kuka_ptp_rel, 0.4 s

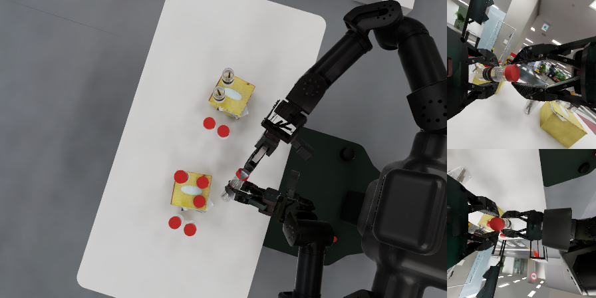R joints -50 -59 78 -119 38 -10 19, 380 16 160, 27 80 -54, 14 52 84, 42. L joints -18 36 -75 -126 6 62 59, 409 68 120, 98 -6 -19, -20 -50 -84, 38. Camera 441 39 1372, 2 -6 -100, -95 -31 0

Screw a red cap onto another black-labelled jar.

R: PTP_REL {A1 0.15, A2 1.78, A3 0.42, A4 1.34, A5 0.61, A6 0.46, A7 0.04}
R: GRIP(36.4)
L: GRIP(24.0)
